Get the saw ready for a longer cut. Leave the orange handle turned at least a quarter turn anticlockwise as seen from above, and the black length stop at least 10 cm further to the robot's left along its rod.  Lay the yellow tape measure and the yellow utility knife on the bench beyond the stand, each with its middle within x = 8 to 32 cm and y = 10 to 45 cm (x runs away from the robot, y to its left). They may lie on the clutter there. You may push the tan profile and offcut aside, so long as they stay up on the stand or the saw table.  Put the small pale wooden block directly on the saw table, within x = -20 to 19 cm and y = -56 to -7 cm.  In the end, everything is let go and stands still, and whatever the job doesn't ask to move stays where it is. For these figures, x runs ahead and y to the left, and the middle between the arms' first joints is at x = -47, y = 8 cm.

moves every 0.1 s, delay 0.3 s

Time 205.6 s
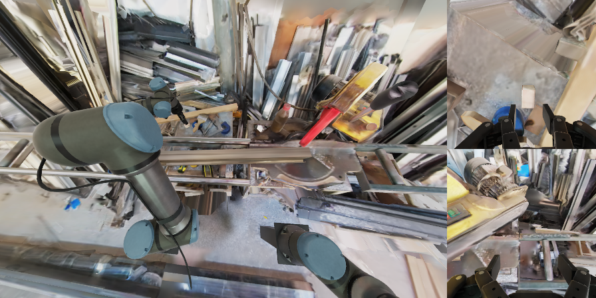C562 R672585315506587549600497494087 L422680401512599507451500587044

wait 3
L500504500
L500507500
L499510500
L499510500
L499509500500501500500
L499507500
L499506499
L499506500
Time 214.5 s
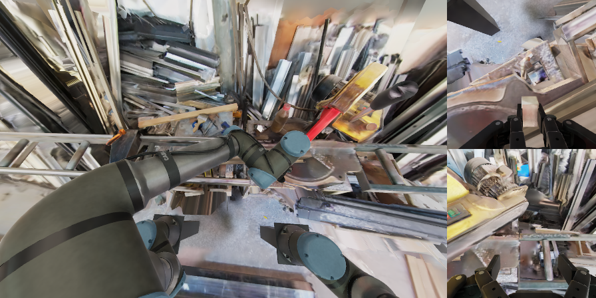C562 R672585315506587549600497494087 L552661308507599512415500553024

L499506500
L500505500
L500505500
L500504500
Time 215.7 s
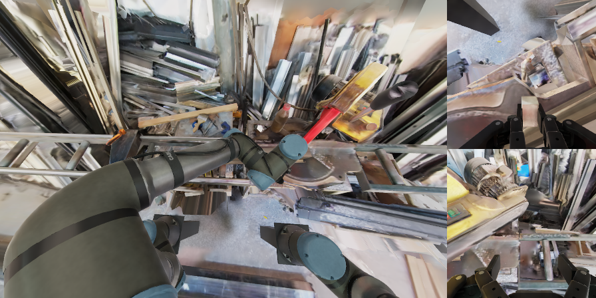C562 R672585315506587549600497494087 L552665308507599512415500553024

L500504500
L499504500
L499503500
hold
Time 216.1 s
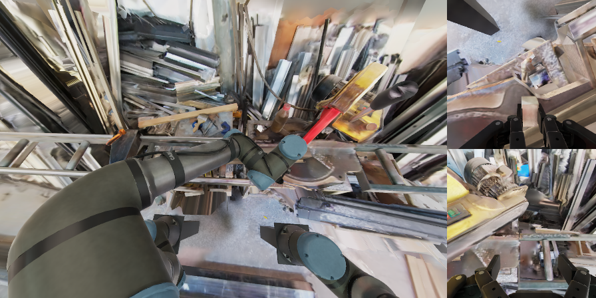C562 R672585315506587549600497494087 L552666308507599512415500553024

hold
hold
L500500500500499500514
L500500500500499500514
L500500500500499500514
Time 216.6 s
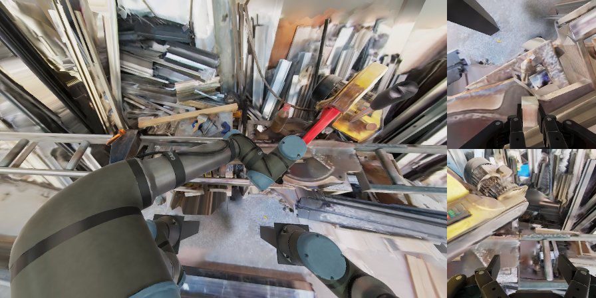C562 R672585315506587549600497494087 L552666308507599512415500553024

L500500500500500500509
L500499500
L500498500
L500488500
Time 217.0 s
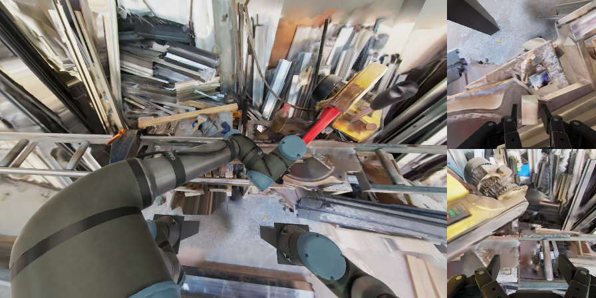C562 R672585315506587549600497494087 L552666308507599512415500552038

L500477500
L491463498498493501526
L482458496496486502526
L484470497497488501525
L494486499499495500513
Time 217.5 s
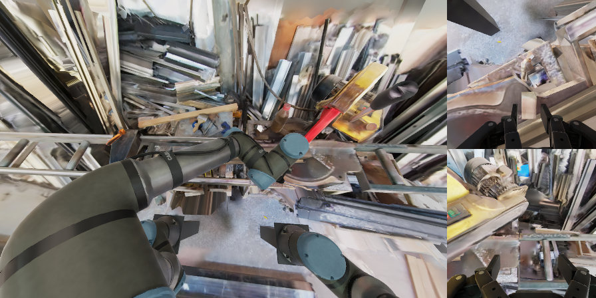C562 R672585315506587549600497494087 L551662308506599511414500552038

hold
hold
hold
hold
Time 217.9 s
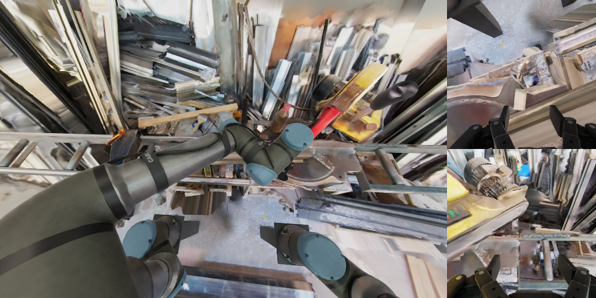C562 R672585315506587549600497494087 L547653307504600509409500542064

L485500505499497500500
L448503515498490501500
L400509521496481502500
L369516516495474502500
L365523501494472501500
L386524489495475500500
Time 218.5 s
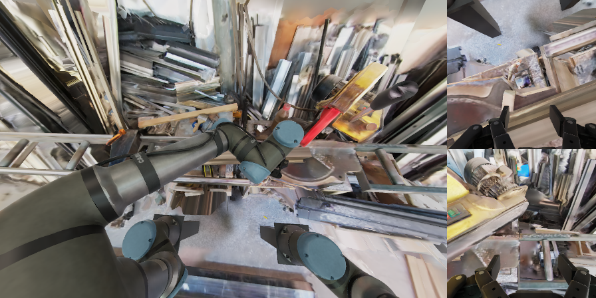C562 R672585315506587549600497494087 L536654310503600507406500535064

L425519485497483500500
L466509492499492500500
L492502498
hold
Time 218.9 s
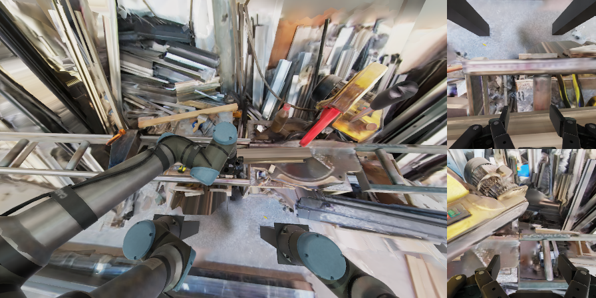C562 R672585315506587549600497494087 L492662310500600501400500504064

hold
hold
hold
L500506501
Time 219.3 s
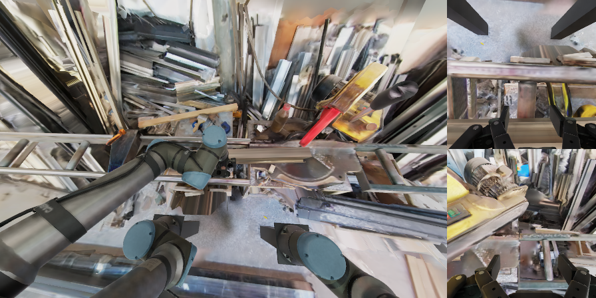C562 R672585315506587549600497494087 L487663308500600500400500500064

L500512503
L500517504
L500511503
L500508505
L500507509
L500506512
L501502513
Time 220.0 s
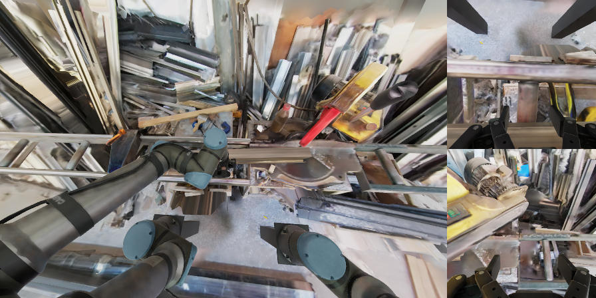C562 R672585315506587549600497494087 L487668310500600500400500500064

L501499513
L501500515500502500500
L501500515500503500500
L501500515500504500500
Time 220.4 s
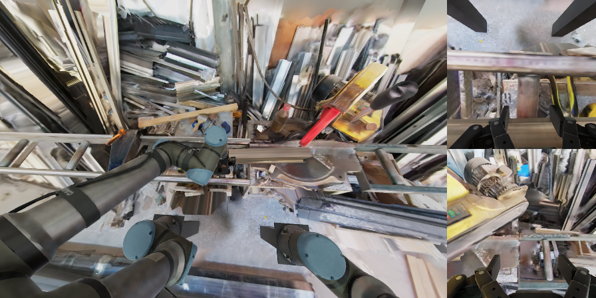C562 R672585315506587549600497494087 L487669313500600500400500500064

L501500515500503500500
L501500515500503500500
L501500515500503500500
L501500515500503500500
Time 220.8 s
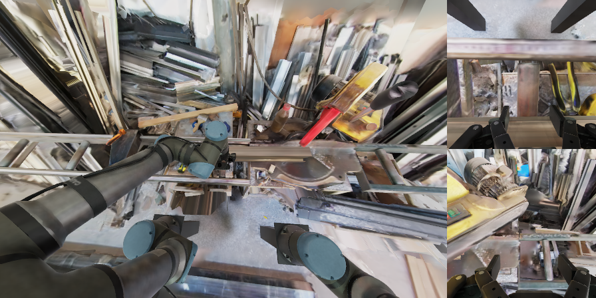C562 R672585315506587549600497494087 L487669319500600500400500503064

L501500511
L501500507
L500500503
L500500502
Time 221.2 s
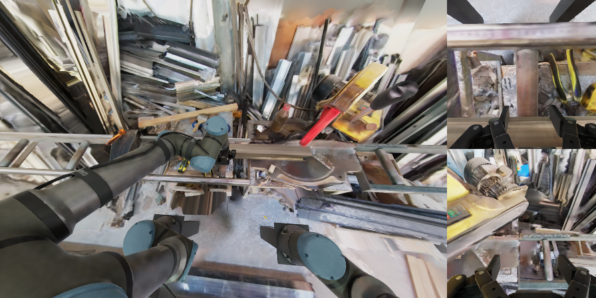C562 R672585315506587549600497494087 L488669324500600500400500507064

L499494496
L499488491500501500500
L491473486500508499492
L483463484500515499492
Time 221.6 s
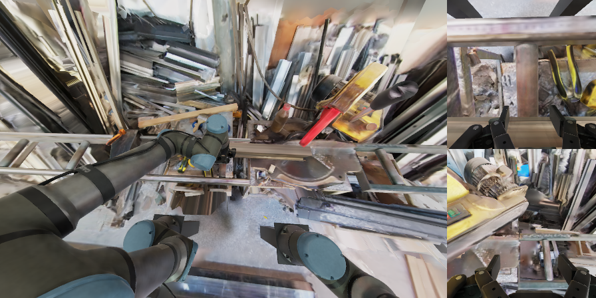C562 R672585315506587549600497494087 L488669325500600500400500507064

L485471489500512500493
L494487495500505500500
hold
hold
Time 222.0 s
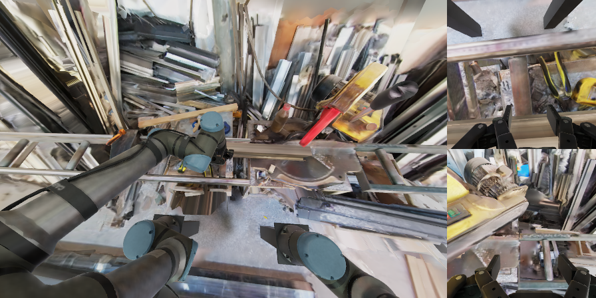C562 R672585315506587549600497494087 L484660320500600500402500518056

hold
hold
L495500502
L483501505501501500500
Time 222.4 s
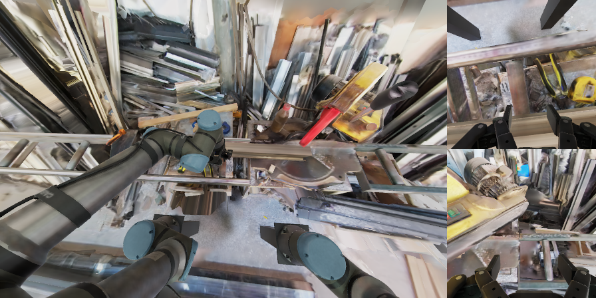C562 R672585315506587549600497494087 L483658320500600499402500520057

L465503509501502499500
L448505511501503499500
L436506511502504498500
L429508508502505499500
L426509504503505499500
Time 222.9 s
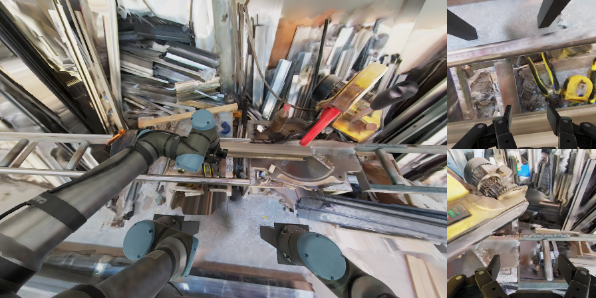C562 R672585315506587549600497494087 L475659322501600500402500522057

L426511499503505499500
L431511494503504499500
L440511490503504500500
L451510489503503500500
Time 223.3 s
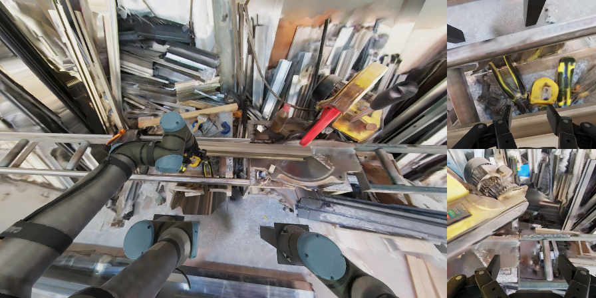C562 R672585315506587549600497494087 L450662324502600503404501527057

L463509490503503500500
L477506494
L490503497
L498500499
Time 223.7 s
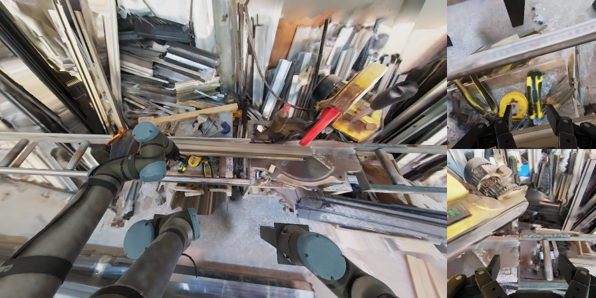C562 R672585315506587549600497494087 L429666321503600507405500532057

hold
hold
hold
hold
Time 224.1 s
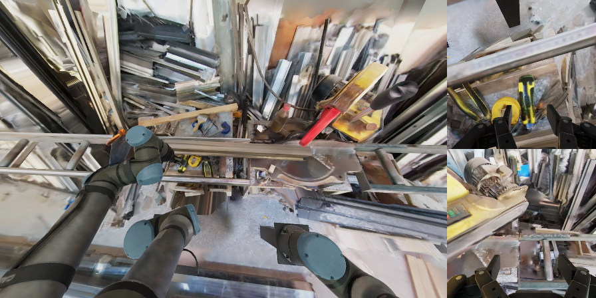C562 R672585315506587549600497494087 L425667319503600508406500533057

L500507500
L500512501499499500500
L500517502
L501517502499499501500
L501513500
L501512500499499501500
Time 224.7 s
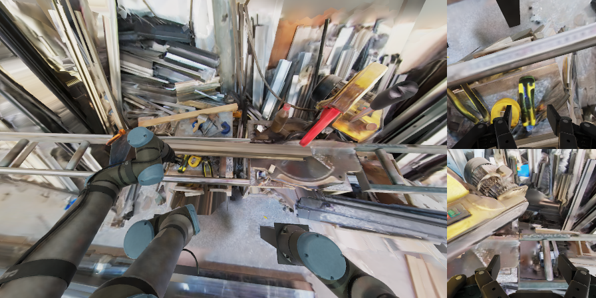C562 R672585315506587549600497494087 L425669320503600507405500532057

L500513501
L500517501499498500500
L500516501
L500514501499498500500
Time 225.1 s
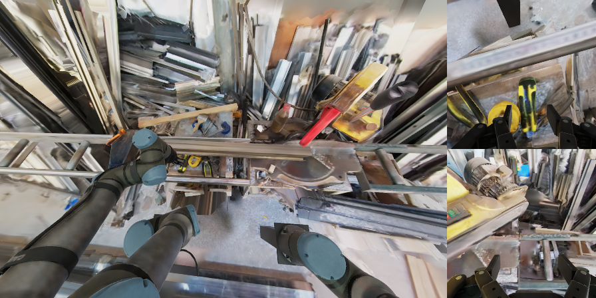C562 R672585315506587549600497494087 L425674320502600506405500531057

L500513501
L500513500
L500511500499499501500
L501508500
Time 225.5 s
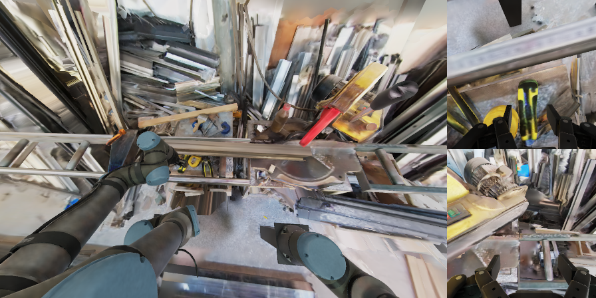C562 R672585315506587549600497494087 L425679321502600506404500529057

L501507501
L500507501
L500508501
L500507500
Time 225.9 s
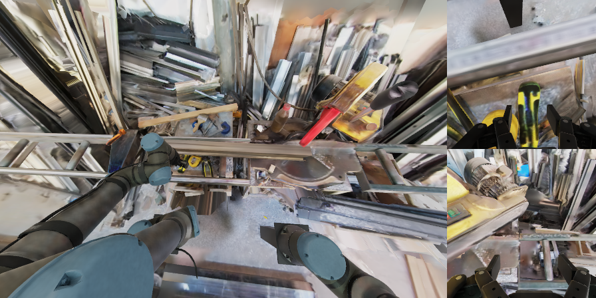C562 R672585315506587549600497494087 L425683321501600504404500528057

L500506500
L500506500
L500506500
L500505500
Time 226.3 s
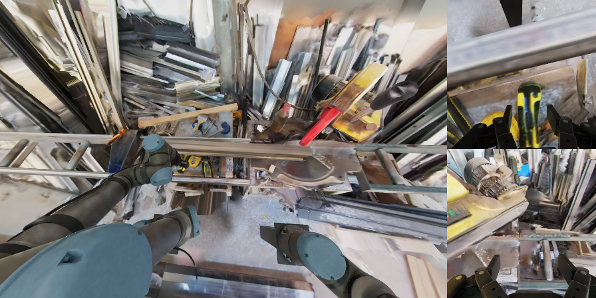C562 R672585315506587549600497494087 L425685321501600505404500528057

L500504500
L500504500
L500504500
L500504499
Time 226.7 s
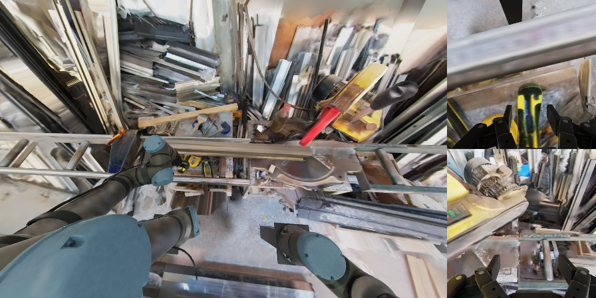C562 R672585315506587549600497494087 L425687321501600504404500528057

L500503500
L500503500
L500503500
L500503500
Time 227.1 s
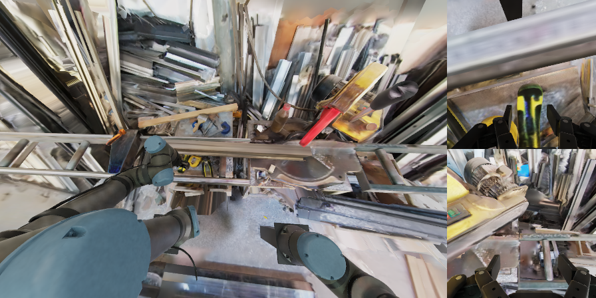C562 R672585315506587549600497494087 L425688321501600504404500528057

L500503500
L500503500
L500503500
L500503500
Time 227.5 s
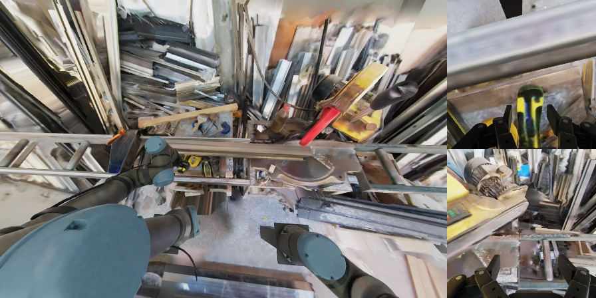C562 R672585315506587549600497494087 L425689321501600504404500528057

L500502500499499500460
L500501499499499500460
L500500500499500500460
L500500500500500500460
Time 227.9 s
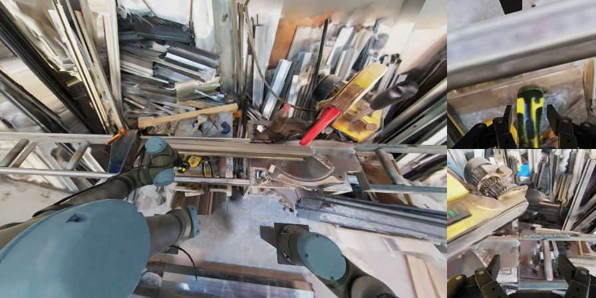C562 R672585315506587549600497494087 L425690321501600504404500528056

L500500500500500500462
L500500500500500500462
L500500500500500500462
hold
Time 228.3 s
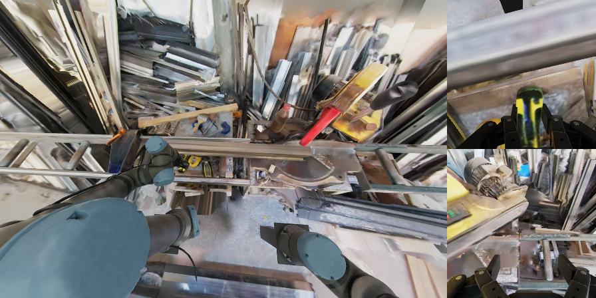C562 R672585315506587549600497494087 L425690321501600504404500528039

hold
hold
L497491495499501500490
L493482491498502501490
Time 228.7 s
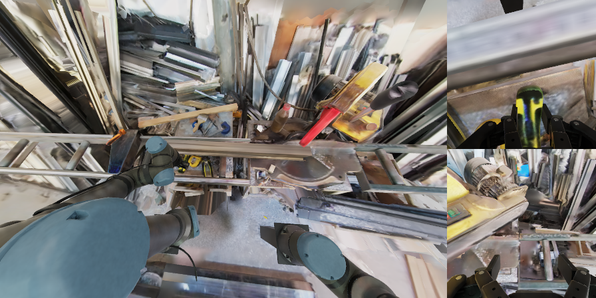C562 R672585315506587549600497494087 L425690321501600504404500528039

L492470488500510500490
L494466488502517500490
L498470489503522499490
L500477491501522500490
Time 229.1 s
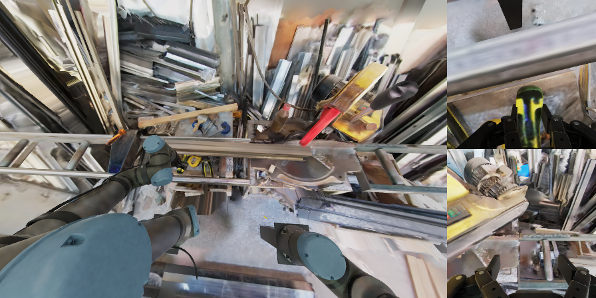C562 R672585315506587549600497494087 L424686319501600502405500530039

L502487494500522500490
L502490496500523500490
L502496498499523500490
L501496499499523501490
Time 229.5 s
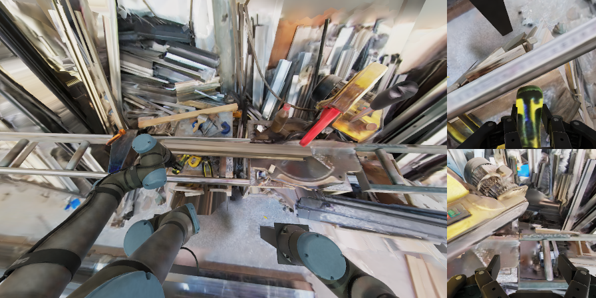C562 R672585315506587549600497494087 L423677315502600504415500553039

L502498500499523502490
L502498499499523502490
L502496501499523501490
L501494502499522501490
